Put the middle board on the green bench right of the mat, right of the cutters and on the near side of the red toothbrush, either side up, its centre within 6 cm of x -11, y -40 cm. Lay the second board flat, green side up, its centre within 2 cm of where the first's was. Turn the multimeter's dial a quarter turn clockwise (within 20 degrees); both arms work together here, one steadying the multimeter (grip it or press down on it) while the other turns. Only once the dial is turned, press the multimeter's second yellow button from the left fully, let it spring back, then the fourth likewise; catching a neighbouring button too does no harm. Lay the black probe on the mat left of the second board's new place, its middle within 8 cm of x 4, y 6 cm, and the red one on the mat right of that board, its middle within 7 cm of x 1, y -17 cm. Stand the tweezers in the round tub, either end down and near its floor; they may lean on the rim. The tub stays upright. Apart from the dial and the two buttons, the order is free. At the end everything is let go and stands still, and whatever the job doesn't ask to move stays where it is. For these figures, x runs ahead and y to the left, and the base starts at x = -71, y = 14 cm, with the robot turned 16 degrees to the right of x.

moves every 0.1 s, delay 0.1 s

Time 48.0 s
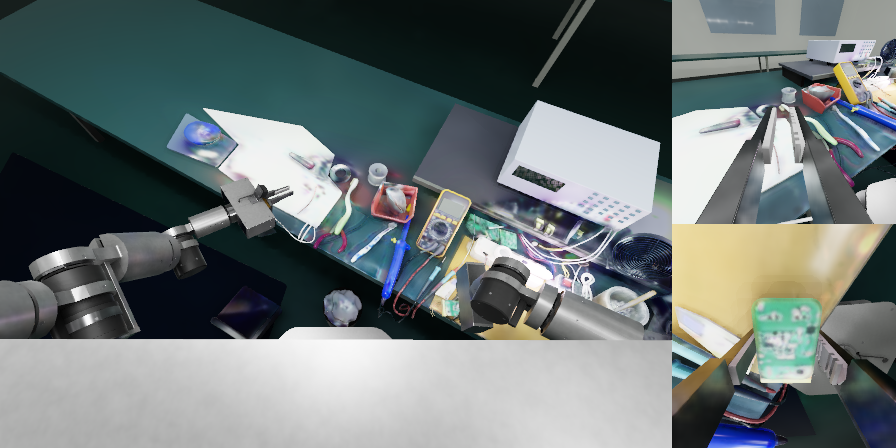C562 R579716299499600499491499400042e620627251 L470679371581522555556499417012e401613289 E500561

R513475492500504500490
R525472488500507499490
R533474484500510499490
R535475481500511500490
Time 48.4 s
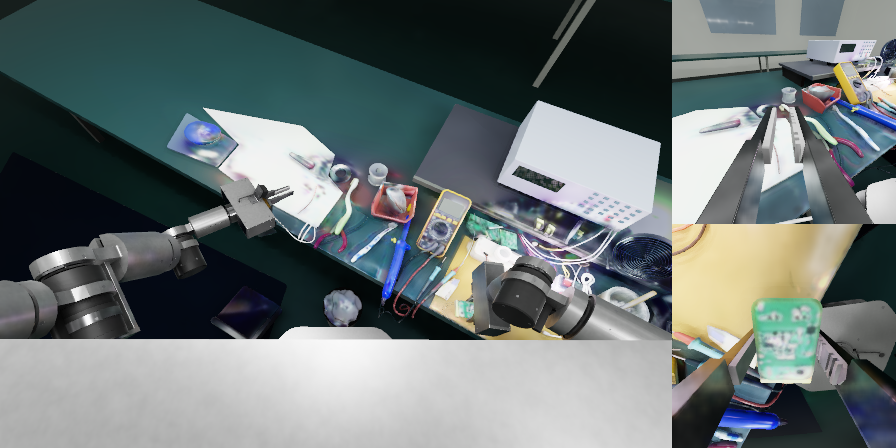C562 R586706295500600500483500401042e627626246 L470679371581522555556499417012e401613289 E500561

R535475482500511500490
R521486489500506500490
R506497496
hold
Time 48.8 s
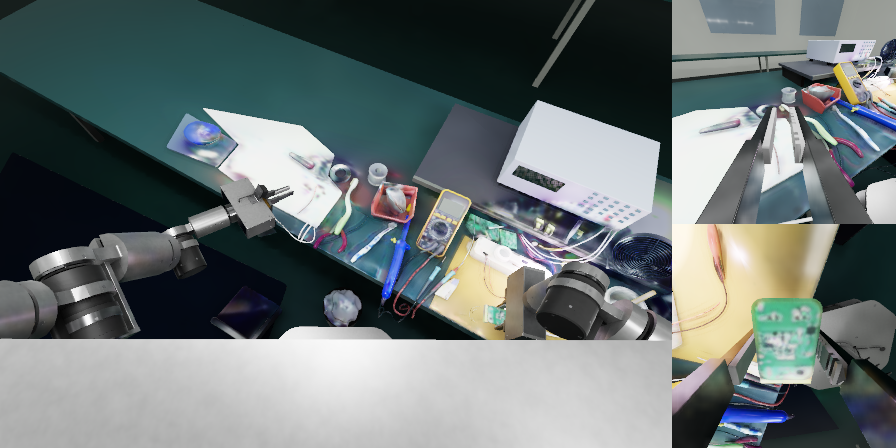C562 R597698289500600500471500404042e636623238 L470679371581522555556499417012e401613289 E500561

hold
hold
R504504498500501500490
R509507496500503500490
R511507494500503500490
